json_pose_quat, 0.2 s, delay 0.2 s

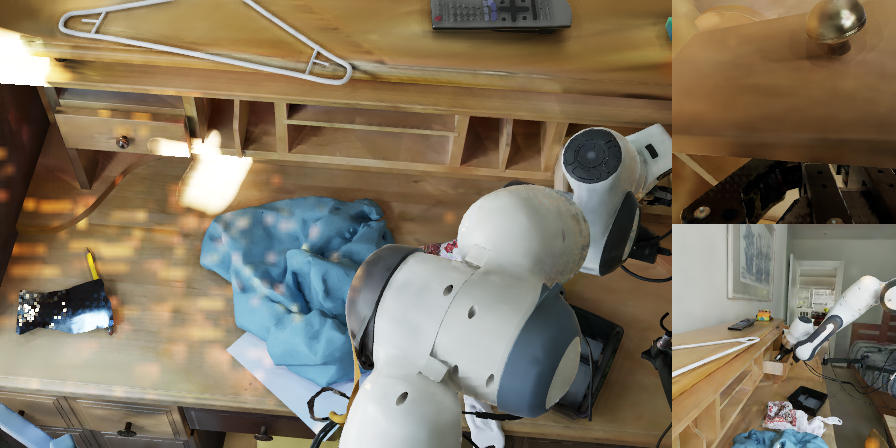R 730 -248 185, 49 -33 -81, 20 94 -26, 9. Camera -188 -26 1352, 54 14 -83, 26 -97 0
{"arm": {"position": [0.730, -0.248, 0.185], "rotation": [0.268, 0.059, 0.949, -0.156], "gripper": 0.009}}

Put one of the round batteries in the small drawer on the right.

{"arm": {"position": [0.736, -0.249, 0.195], "rotation": [0.275, 0.055, 0.946, -0.160], "gripper": 0.000}}
